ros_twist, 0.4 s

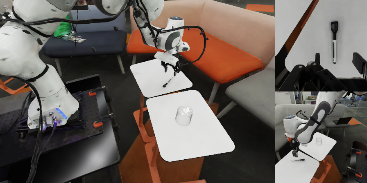R 643 120 94, 2 2 -100, -48 88 1, 65. Camera 218 -540 695, 20 68 -70, 94 -34 -7

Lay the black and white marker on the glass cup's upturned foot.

twist: {linear: {x: 0.002, y: 0.007, z: -0.006}, angular: {x: -0.01, y: 0.02, z: 0.04}}
gripper: {position: 0.065}
